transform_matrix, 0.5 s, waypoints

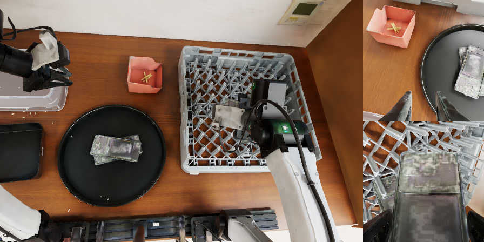R 305 -286 222, 55 -21 -81, 83 -1 56, 73. L 384 205 240, 19 -64 -75, -97 -25 -3, 25. Camera 48 -12 760, 39 -15 -91, -3 -99 15
right matrix: 0.122 0.828 0.548 0.305 0.979 -0.008 -0.205 -0.286 -0.166 0.561 -0.811 0.222; gripper: 0.073
left matrix: 0.168 -0.968 0.189 0.384 -0.729 -0.251 -0.637 0.205 0.664 -0.030 -0.747 0.240; gripper: 0.025

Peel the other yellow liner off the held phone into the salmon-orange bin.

right matrix: 0.082 0.965 0.248 0.312 0.936 0.011 -0.351 -0.317 -0.342 0.261 -0.903 0.218; gripper: 0.054
